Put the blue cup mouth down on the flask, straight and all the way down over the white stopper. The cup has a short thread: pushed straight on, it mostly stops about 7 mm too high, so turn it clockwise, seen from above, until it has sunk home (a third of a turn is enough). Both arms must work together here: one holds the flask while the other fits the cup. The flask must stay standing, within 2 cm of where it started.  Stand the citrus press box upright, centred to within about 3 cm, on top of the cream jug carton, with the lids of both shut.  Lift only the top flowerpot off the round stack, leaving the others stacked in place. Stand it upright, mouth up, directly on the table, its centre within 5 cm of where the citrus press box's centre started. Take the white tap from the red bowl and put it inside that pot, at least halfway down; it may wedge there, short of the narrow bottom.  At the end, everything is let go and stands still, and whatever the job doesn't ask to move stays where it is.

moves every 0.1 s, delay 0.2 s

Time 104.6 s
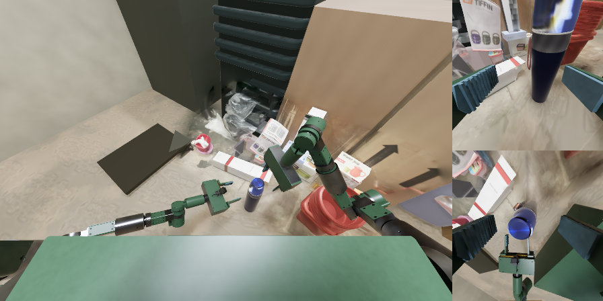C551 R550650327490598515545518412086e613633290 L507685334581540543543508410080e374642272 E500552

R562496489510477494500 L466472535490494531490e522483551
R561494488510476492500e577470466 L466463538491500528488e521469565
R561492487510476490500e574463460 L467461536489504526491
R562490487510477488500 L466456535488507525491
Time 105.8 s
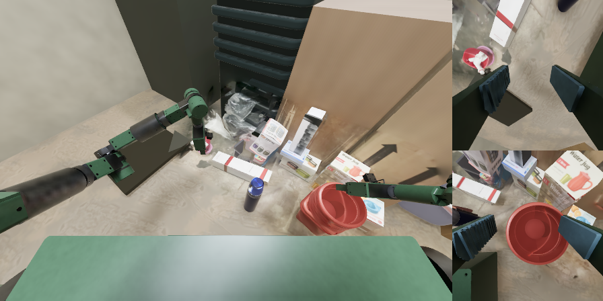C551 R619639313500587549600501497086e685581231 L468643369498600501509502400055e402598325 E500552

R503500499 L500498501
R500501499
hold
hold
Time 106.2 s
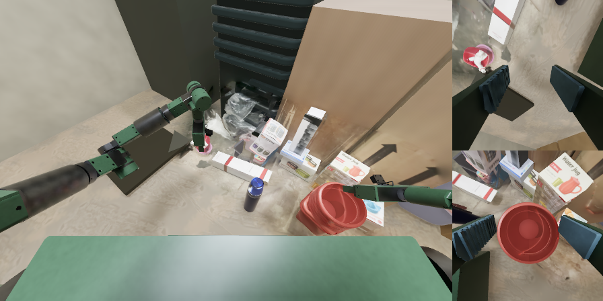C551 R621639312501587549600500499086e688574225 L467642369495600500506500400055e407596327 E500552

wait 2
B501496494
B502493489
B503489484
B504487482
B504486480
B503486479
B503486479
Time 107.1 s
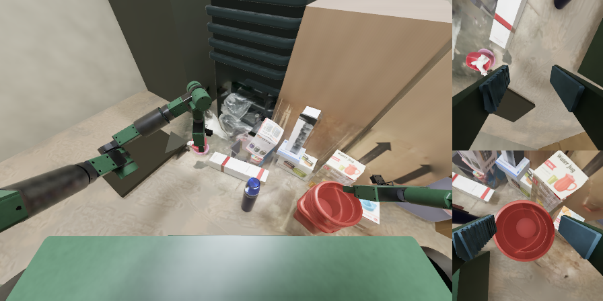C551 R621639312501587549600500499086e687574226 L467642369495600500506500400055e406596326 E500552

B503486479
B503486479
B504486480
B504486480
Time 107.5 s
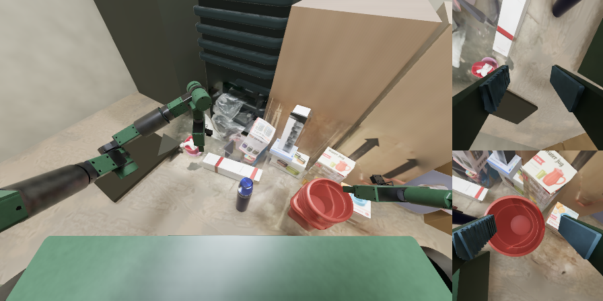C551 R621639312501587549600500499086e687574226 L467642369495600500506500400055e406596326 E500552

B504486480
B503486480
B503486480
B503486480
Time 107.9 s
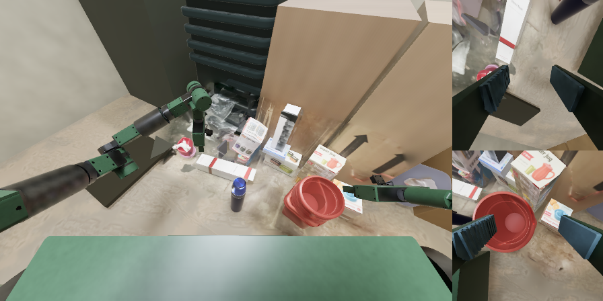C551 R621639312501587549600500499086e687574226 L467642369495600500506500400055e406596326 E500552

B504486479
B504486479
B504486479
B503486480
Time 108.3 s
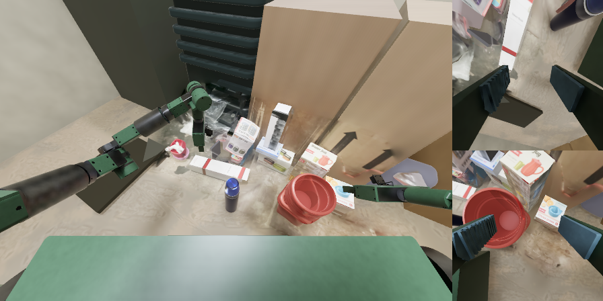C551 R621639312501587549600500499086e687574226 L467642369495600500506500400055e406596326 E500552

B503486480
B503486480
B504486480
B504486479
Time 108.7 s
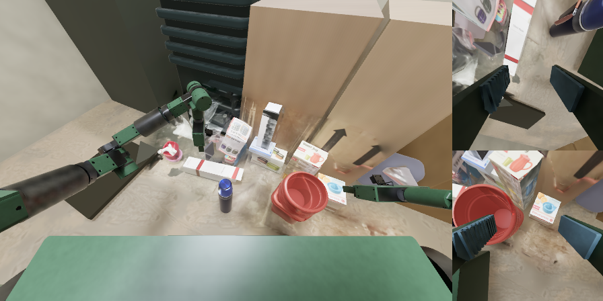C551 R621639312501587549600500499086e687574226 L467642369495600500506500400055e406596327 E500552

B504486479
B504486479
B503486480
B503486480
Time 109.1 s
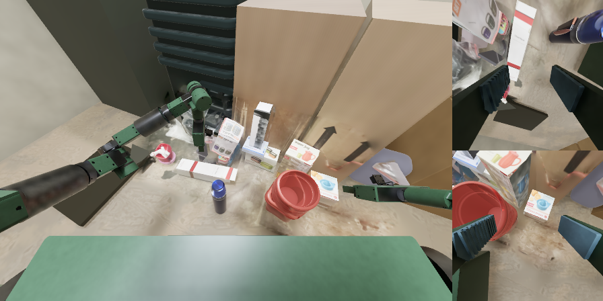C551 R621639312501587549600500499086e687574226 L467642369495600500507500400055e406596326 E500552

B503486480
B504486480
B504486479
B504486479
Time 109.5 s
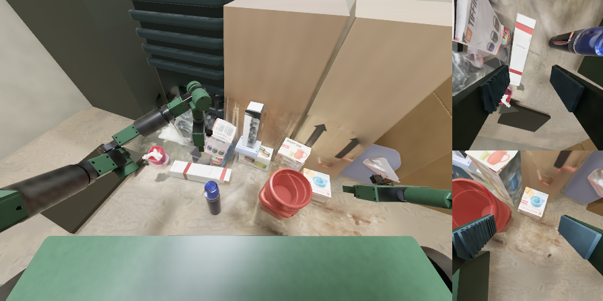C551 R621639312501587549600500499086e687574226 L467642369495600500507500400055e406596326 E500552

B504486479
B504486480
B504486480
B503486480
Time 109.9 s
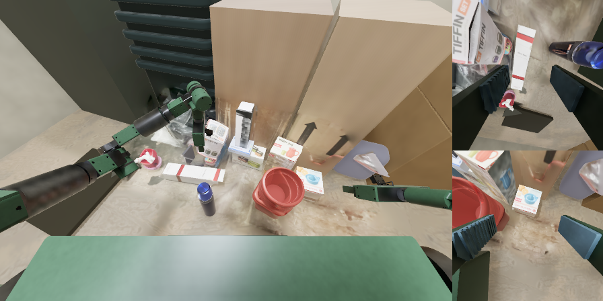C551 R621639312501587549600500499086e687574226 L467642369495600500507500400055e406596326 E500552

B503486480
B503486479
B504486479
B504486479
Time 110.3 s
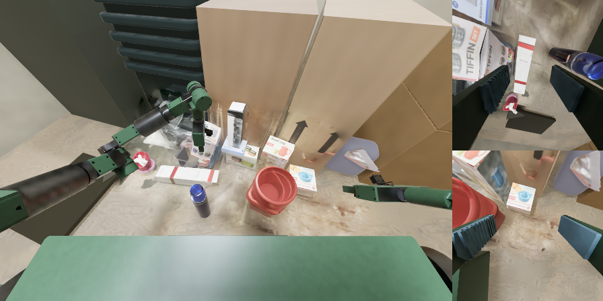C551 R621639312501587549600500499086e687574226 L467642369495600500507500400055e406596327 E500552

B504486479
B504486480
B504486480
B504486480
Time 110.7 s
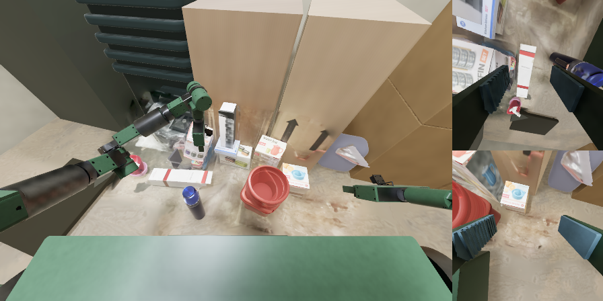C551 R621639312501587549600500499086e687574226 L467642369495600500507500400055e406596326 E500552

B504486480
B504486480
B504486479
B503486479
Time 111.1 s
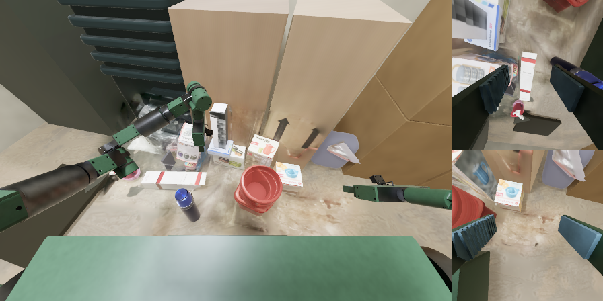C551 R621639312501587549600500499086e687574226 L467642369495600500507500400055e406596326 E500552

B503486479
B503486479
B504486480
B504486480
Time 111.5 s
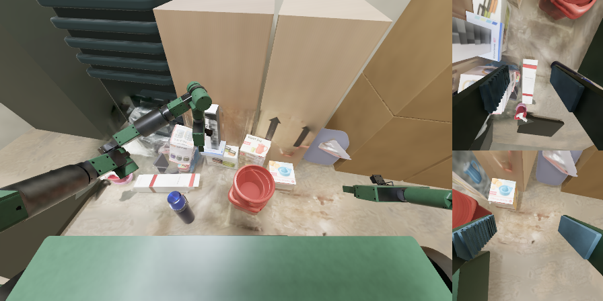C551 R621639312501587549600500499086e687574226 L467642369495600500507500400055e406596326 E500552

B504486480
B504486480
B504486480
B504486480
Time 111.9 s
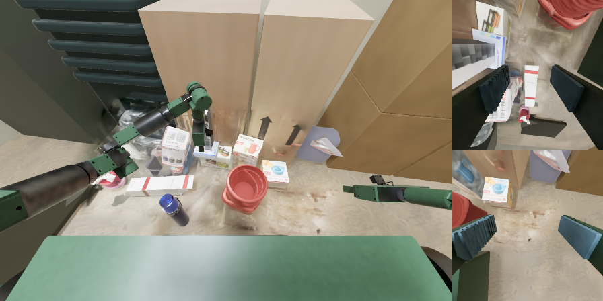C551 R621639312501587549600500499086e687574226 L467642369495600500507500400055e406596326 E500552

B504486479
B504487479
B504487479
B504487479
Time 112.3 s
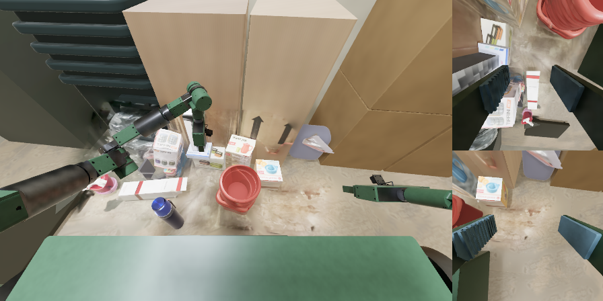C551 R621639312501587549600500499086e687574226 L467642369495600500507500400055e406596326 E500552

B504486480
B504486480
B504486480
B504486480
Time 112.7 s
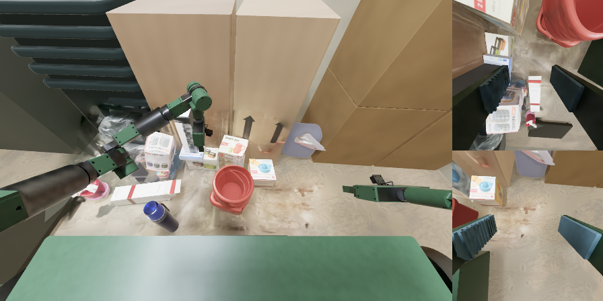C551 R621639312501587549600500499086e687574226 L467642369495600500507500400055e406596326 E500552

B504486480
B504486480
B504486479
B504486479
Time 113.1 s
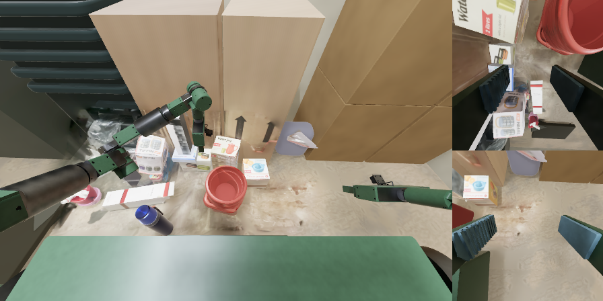C551 R621639312501587549600500499086e687574226 L467642369495600500507500400055e406596326 E500552

B504486479
B504486480
B504486480
B504487480
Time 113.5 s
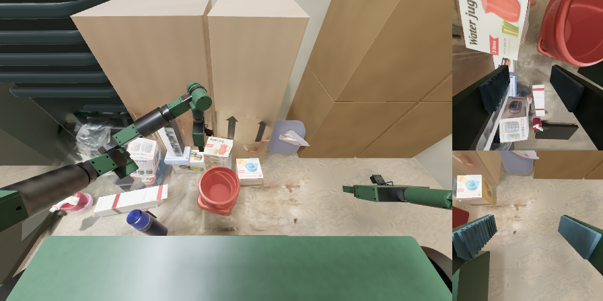C551 R621639312501587549600500499086e687574226 L467642369495600500507500400055e406596326 E500552

B504487480
B504487479
B504486479
B504486479
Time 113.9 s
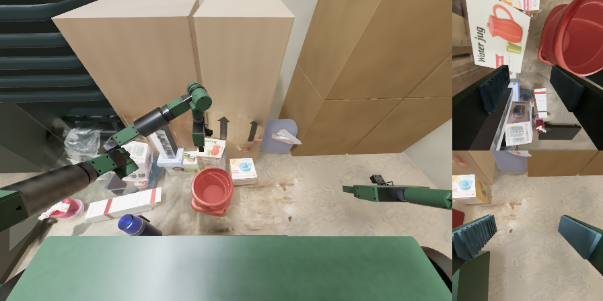C551 R621639312501587549600500499086e687574226 L467642369495600500507500400055e406596326 E500552

B504486480
B504486480
B504486480
B504486480
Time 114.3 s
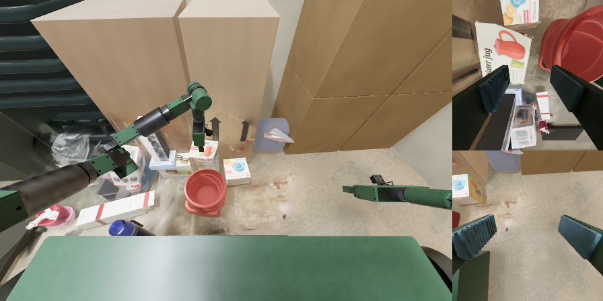C551 R621639312501587549600500499086e687574226 L467642369495600500507500400055e406596326 E500552

B504486479
B504487479
B504487479
B504487480
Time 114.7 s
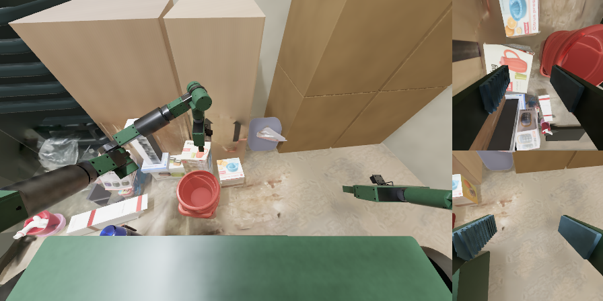C551 R621639312501587549600500499086e687574226 L467642369495600500507500400055e406596326 E500552

B504486480
B503490485
B502493491
hold
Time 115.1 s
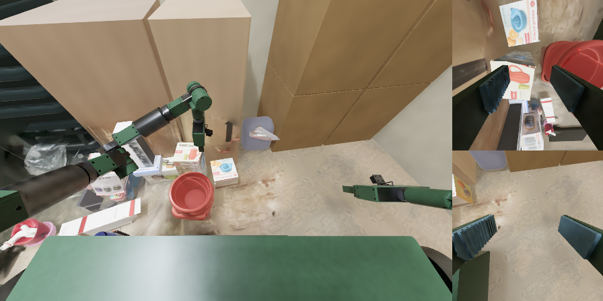C551 R621639312501587549600500499086e687574226 L467642369495600500507500400055e405596326 E500552

hold
hold
hold
hold
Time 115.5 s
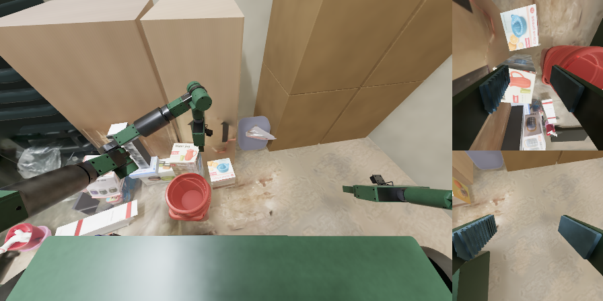C551 R621639312501587549600500499086e687576227 L467642369495600500507500400055e406596326 E500552

R495502504501497499500 L500502500
R490505507501495498500 L500504500
R480511512502491498500 L501507500
R472515518503486497500 L501510500e507514493
R462520524504482495500 L501513500e508518491
R455524529505479494500 L503516499
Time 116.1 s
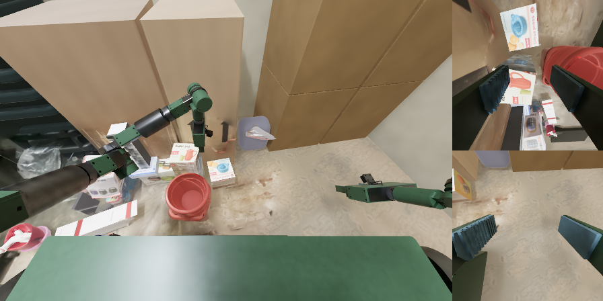C551 R614643317497586552599495513086e684586234 L467644370494600500506500400055e406598326 E500552

R451525530505478495500 L503519499
R451524530504478495500 L502522499
R451524530504478494495e470541530 L502526500e506519488
R451525530505478494495e470536528 L503528500e509521487
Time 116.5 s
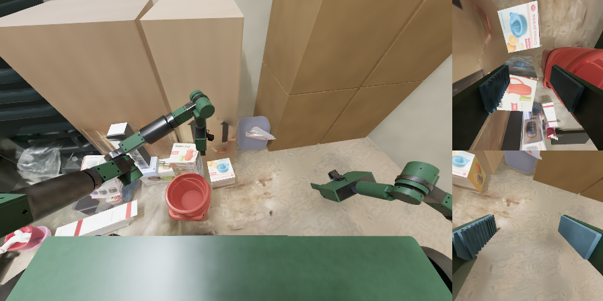C551 R594654330487583555588484545086e674605247 L468652369495600500507500400055e409604322 E500552

R451525529505477495495 L504530498
R452524530505477494500 L502530499
R452524530505478494495 L501530500500499499500
R451524529505478495500 L500530499e505518487
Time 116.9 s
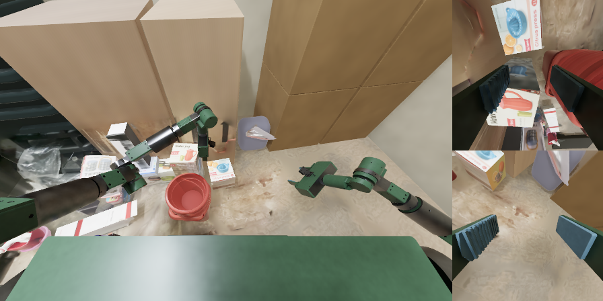C551 R574665343476580554565471571080e662617261 L469665370495600500507500400055e411611318 E500552

R452524530504478494500 L499530499e507518486
R452524530504478494500 L499529498
R452524530505478494495e462516528 L498526499
R452524530505478494495e458517524 L498523500
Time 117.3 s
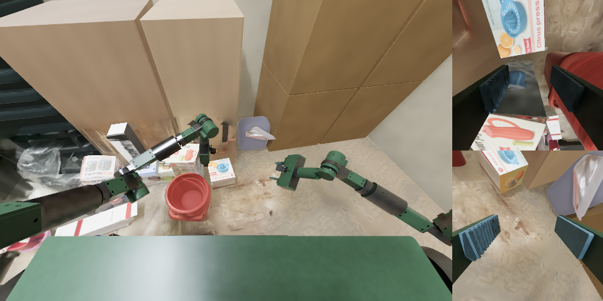C551 R554676356466580550534461586076e649623276 L469677369495600500507500400055e412616314 E500552

R451524527504478495500 L498520500
R453523528504478494500 L498517499e505510491
R460519525504482495500e457509521 L498514499e506510491
R466515521503485497500e458513510 L499511499
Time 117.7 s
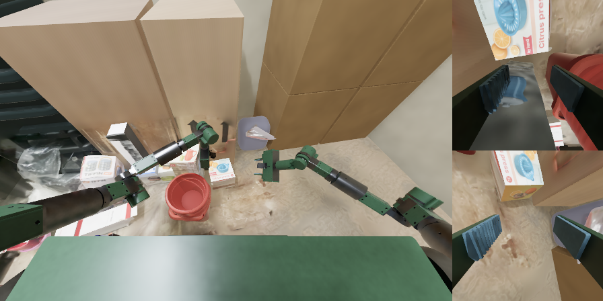C551 R534688369458580542498453588072e633627288 L468686370495600500507500400055e412619311 E500552

R475513511501490498500 L499508500
R484507507501494499500 L500505500
R492503504501497499500e488506498 L500503500
R498500501e493507495
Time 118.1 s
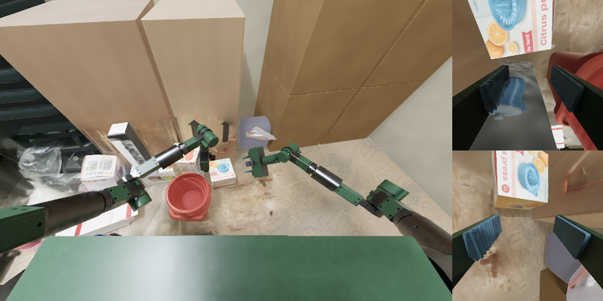C551 R523692376454580537481450585072e621629293 L467690369495600500508500400055e414621310 E500552

hold
hold
hold
R501502501 L498506500500501501500
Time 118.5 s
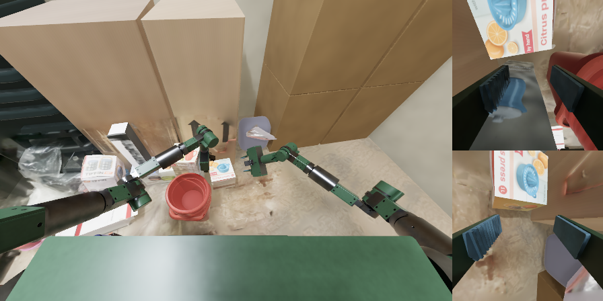C551 R523693376454581537481450585072e618630293 L467690369495600500508500400055e414621309 E500552

R502504501 L497513501500501502500
R503507502e493509492 L495524502500501505500
R504509504500501501500e491510490 L494532503500501507500
R504513504 L495534503499501507500
R506515506500501500500 L496533503499501506500e527496498
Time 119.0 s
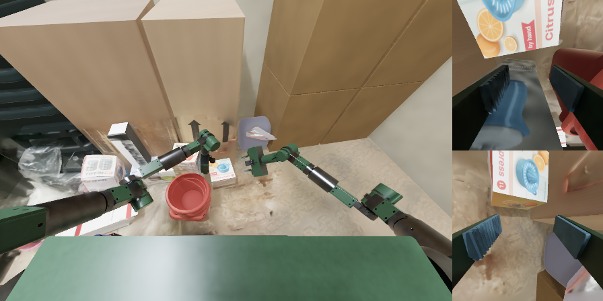C551 R524695377454580538482450585072e617632291 L465700370488599499506500400055e418620309 E500552

R507518507 L498527502500500503500e521498496
R507521508499501500500 L501522499
R505522508e487507495 L501520499500500501500
R503522507500501500500e485508494 L500520500
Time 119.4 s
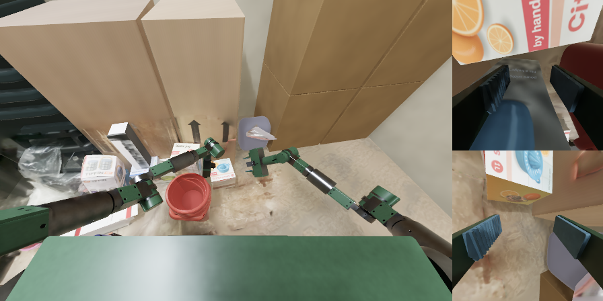C551 R528703381455581538483450585072e614634290 L464712371483598499505500400055e427618309 E500552

R499524505 L503515501500499499500
R498523506 L506510501501499497500
R496521505 L511505502501498493500
R495521505 L513503502501497491500
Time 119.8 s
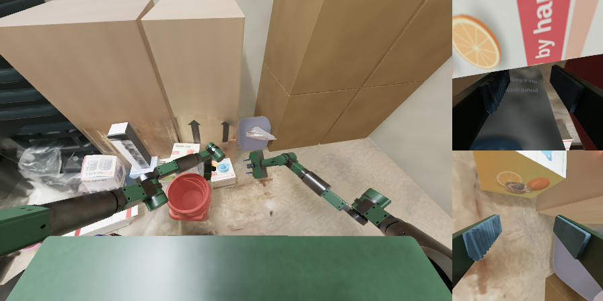C551 R528713383455581539483450585072e609636289 L465719371483599500506501400055e430617309 E500552

R495518504 L512502502501496491500
R496514503 L512503501501496491500
R495510502 L513503502501497490500
R494507501 L513502502501497490500
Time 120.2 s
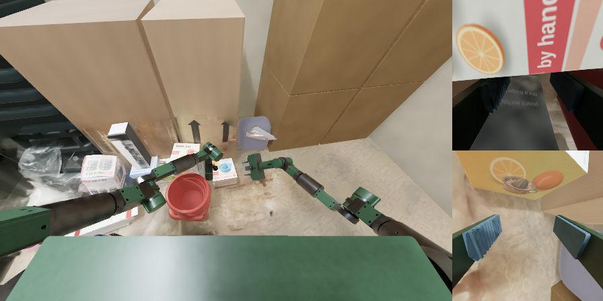C551 R527721385455581538483450585072e603636290 L470720372497600501512501401054e427620307 E500552

R492503500 L513502502501496491500
R492500498 L512503502501496491500
R493499498e494503496 L511502501500498494500
R495500499e493503497 L510501501
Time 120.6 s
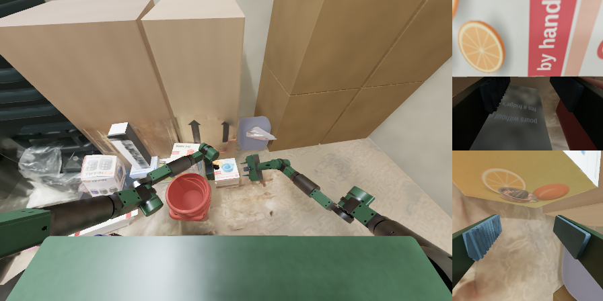C551 R524723385455581538484450585072e599636291 L476721373512599503518501402054e424622306 E500552

R494500499 L511499502
R495501499 L511499502
R495500499 L509499502e505492506
R495500499 L509499502e504492506
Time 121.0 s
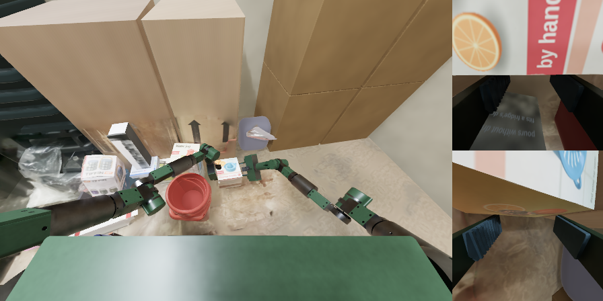C551 R522723385455581539483450585072e597637290 L480722374513599502518500402054e426621306 E500552

R497500500 L505500502
L503499501
L503499500
L502499501
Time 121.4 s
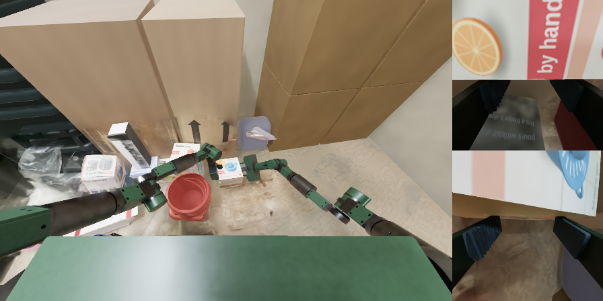C551 R521723385456581539483450585072e597637290 L481722374513599502518499402054e428619308 E500552

L501500501
L502500500
L502499501
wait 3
R499494499 L502494500
R498489499 L503488501
R499479500500501500500 L502479501
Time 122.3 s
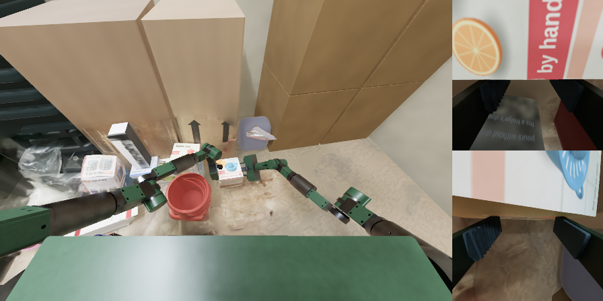C551 R521722385456581539483450585072e598637290 L481721374513599502518499402054e427619308 E500552

R500470499 L502471501501501499500
R501462498501503500500 L501462502501503499500
R501456497500505500500 L500456502500505500500
R501459497500503500500 L500459502500504500500
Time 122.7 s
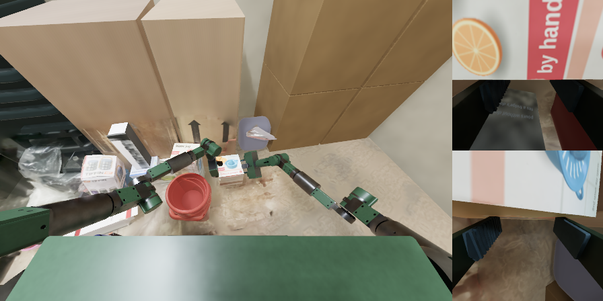C551 R521710384457581540486450586072e603636291 L481709374513599502516500401054e422621308 E500552

R500463498501503500500 L500464502
R499474498 L500475501501502499500
R499484499 L501484501
R499492499 L501492501
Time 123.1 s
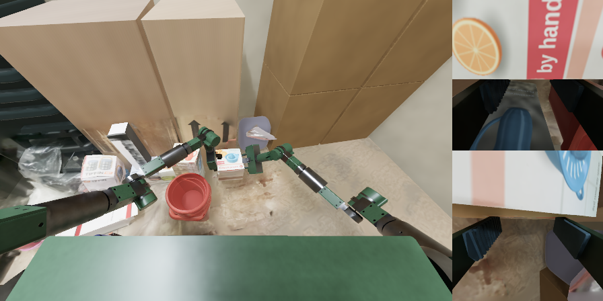C551 R522695383460581542490450586072e607635291 L480693375513599502512500401054e418620310 E500552

R499498500 L502497500
hold
hold
hold
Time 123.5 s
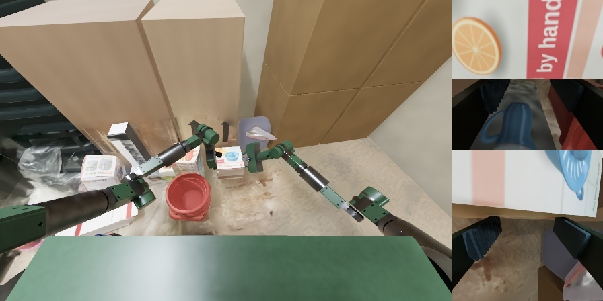C551 R522693383460581542490450586072e608635291 L480691375513599502512500401054e417619310 E500552

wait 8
R498493499 L501494501
R497487499500501501500 L500488500
R496476498 L497476500500502499500
R494466497500502500500 L496467500
R491459497 L493459501500502500500
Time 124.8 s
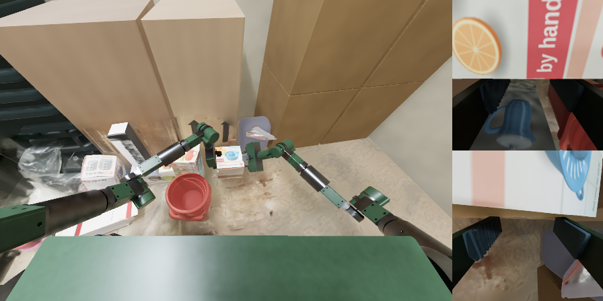C551 R521688382460581542491450586072e608634292 L479686374513599501510500401054e415618311 E500552

R489455497501502500500 L490455500500503500500
R485453497501502500500 L487454500
R482454496500502500500 L485455500501502499500
R478456496 L481458499501502499500
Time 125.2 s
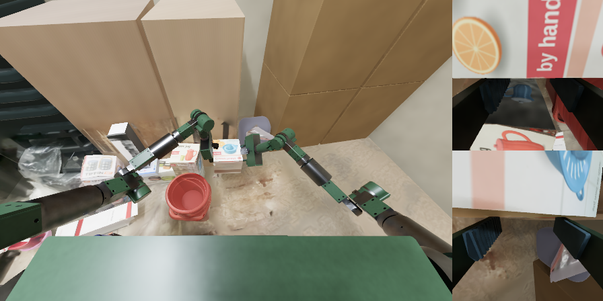C551 R516669381462581544494450587072e606630297 L475667374513599501507500400054e411615315 E500552

R474458495501502501500 L477459499500502500500
R470460495 L472462499500503500500
R466463495501501500500 L469465499
R461468495e458490510 L465471498500502500500
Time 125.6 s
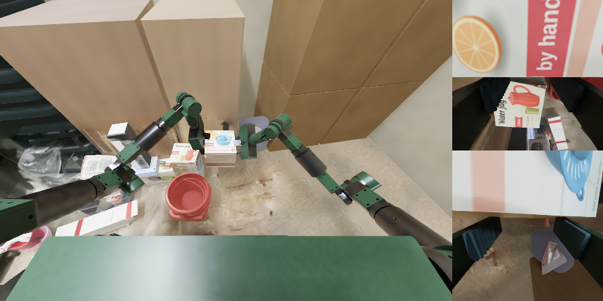C551 R506651379464581546498450587072e596625304 L465649374513599501504500400054e403611318 E500552

R457472495500501501500e454491506 L461475497
R453480493 L457482497500502499500
R452485494500501501500 L455488498
R451492494 L454495497
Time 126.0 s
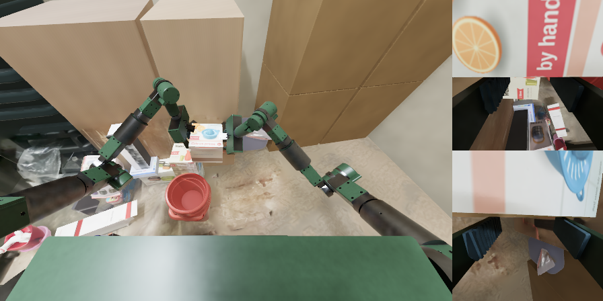C551 R489640377465581546499450587072e579621308 L447637373513599500502500400054e391608318 E500552

R449498494501501500500e453493492 L454500497500502500500e456495491
R452506495e456496488 L456508497e456495489
R454511494 L457513497
R469514498 L472517500
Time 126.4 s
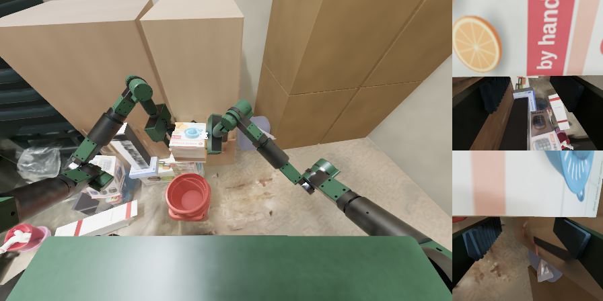C551 R469640375466581548501450586072e563617307 L427637371513599500500500400054e376607315 E500552

R481516501 L484519503
R491514505 L494515505
R497510507 L500511507
R499507507 L502508507
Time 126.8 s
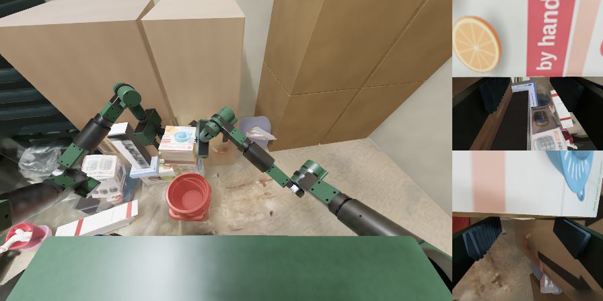C551 R460646376466581547502450587072e555616305 L418644372513599500500500400054e368608311 E500552

R498505506 L502506506
R498502503 L502503504
L502500501
L502500500
